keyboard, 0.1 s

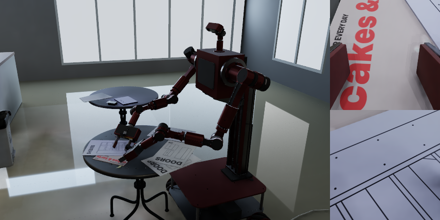R -281 849 1642, -37 65 -67, -87 0 49, 85. L -244 851 1516, -75 61 26, 34 1 94, 50. Camera 873, 0 34 94, 100 0 0

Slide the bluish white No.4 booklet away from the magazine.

R> a4 w10 q2 x1
